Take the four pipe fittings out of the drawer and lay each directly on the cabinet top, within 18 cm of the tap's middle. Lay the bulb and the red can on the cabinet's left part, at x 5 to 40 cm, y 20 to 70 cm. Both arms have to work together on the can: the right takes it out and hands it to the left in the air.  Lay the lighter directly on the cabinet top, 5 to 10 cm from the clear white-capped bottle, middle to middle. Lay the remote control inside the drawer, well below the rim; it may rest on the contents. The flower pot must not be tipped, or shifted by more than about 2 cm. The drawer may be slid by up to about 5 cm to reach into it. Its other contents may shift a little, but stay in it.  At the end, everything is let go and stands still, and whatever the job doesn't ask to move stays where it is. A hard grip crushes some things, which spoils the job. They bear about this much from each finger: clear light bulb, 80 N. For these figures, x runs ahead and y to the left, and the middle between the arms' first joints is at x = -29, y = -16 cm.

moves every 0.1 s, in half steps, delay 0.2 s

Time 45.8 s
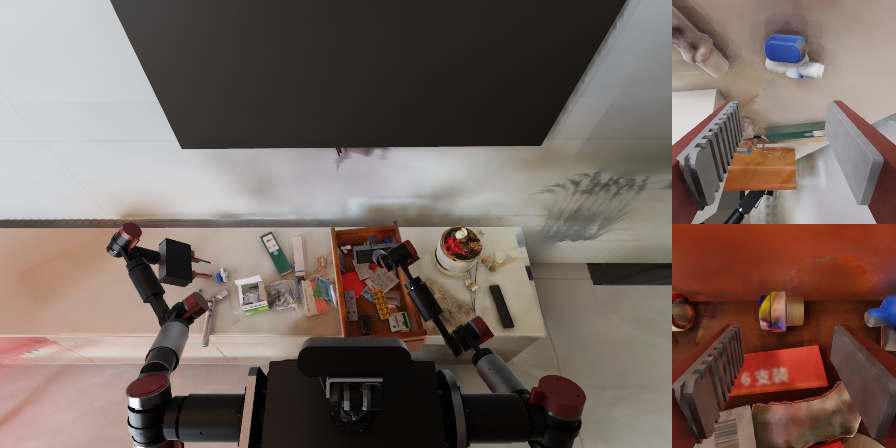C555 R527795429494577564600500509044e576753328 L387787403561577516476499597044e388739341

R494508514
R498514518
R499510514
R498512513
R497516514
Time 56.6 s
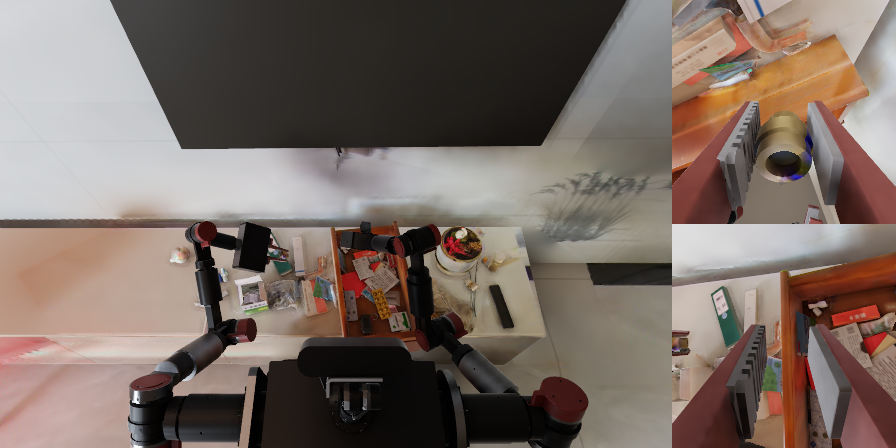C555 R509741403468577555594534507021e555740328 L447770403570570514509472596024e416751336

L265506391468444548490e414510478
L312490394473450539490e427504480
L366484411481460526490e444500484
L424486445490474515490e468500489
L472494479495490507490e487500495
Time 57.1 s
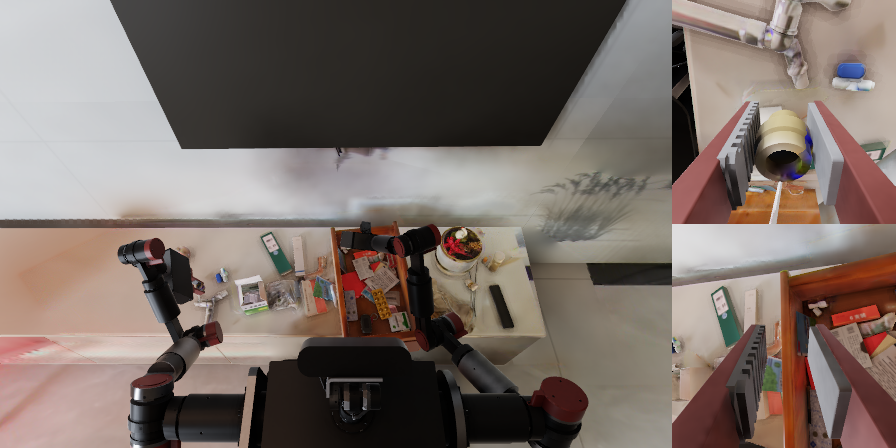C555 R509741403468577555594534507021e555740328 L385773378526596512468497595024e394753331

L496500496
L500500500
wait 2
L493516501e496508490
L470558500496494504490e490524468
L441602492491486511490e481538444
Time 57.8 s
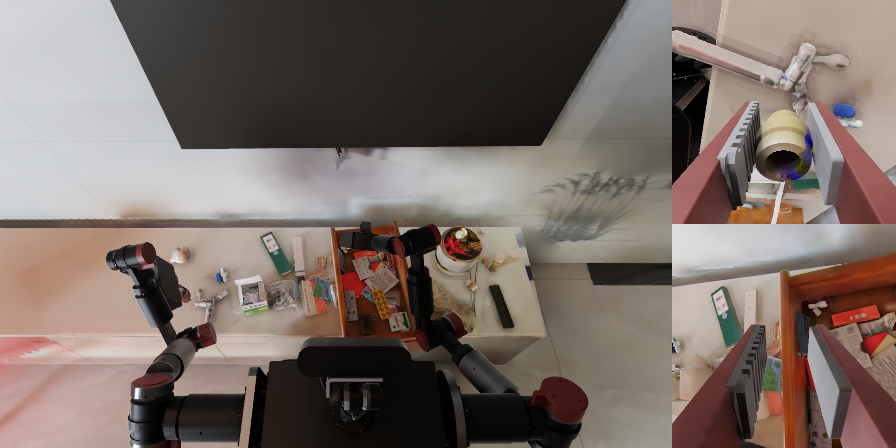C555 R509741403468577555594534507021e555740328 L378773373520597511460498592024e390754329

L423624479488484517490e477542428
L422618469488488517490e478536433
L444580472492494512490e485522454
L476532486497498506490e492508480
L496506498
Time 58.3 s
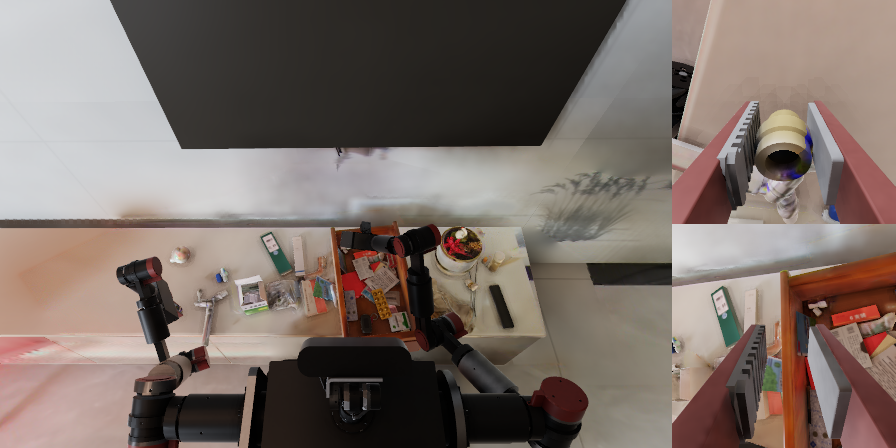C555 R509741403468577555594534507021e555740328 L363798370509600504452500587024e386762316

hold
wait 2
L500512500
L500524500
L500520497
L499514499
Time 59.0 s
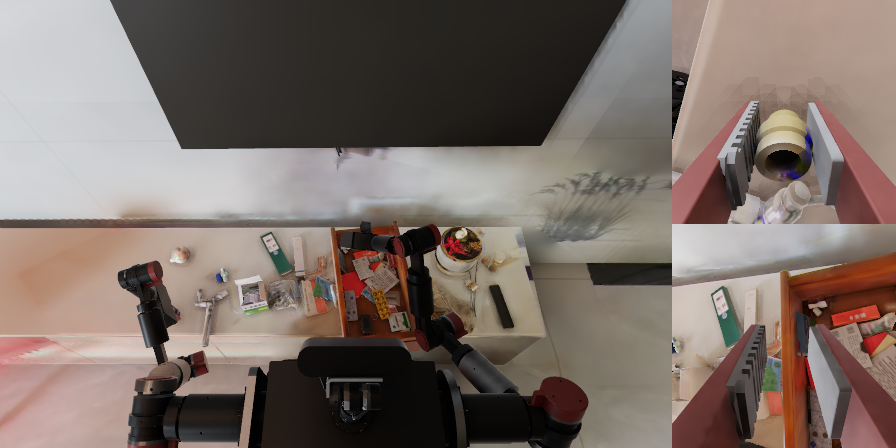C555 R509741403468577555594534507021e555740328 L361802369507600504451500587024e385763313

L500514500
L501508499500500500520
L500502500500500500520
L500500500500500500513
hold
